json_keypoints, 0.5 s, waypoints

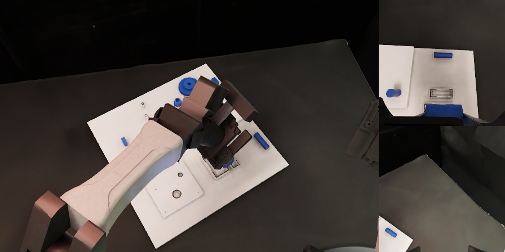R 163 -391 250, 56 -51 -65, -67 -74 1, 73. L 300 -148 99, 13 -60 -79, -95 -31 8, 54. Camera -4 -3 809, 47 -12 -87, -25 -97 0
{"right": {"points": [95.7, -330.1, 328.0, 193.8, -356.8, 249.2, 131.6, -425.9, 250.0]}, "left": {"points": [283.4, -75.6, 193.3, 264.5, -159.1, 101.4, 334.8, -135.9, 95.9]}}

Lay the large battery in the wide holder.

{"right": {"points": [95.5, -330.2, 328.2, 193.9, -356.7, 249.4, 131.3, -426.3, 250.3]}, "left": {"points": [293.6, -68.4, 167.5, 286.7, -144.3, 73.3, 317.9, -134.5, 68.9]}}
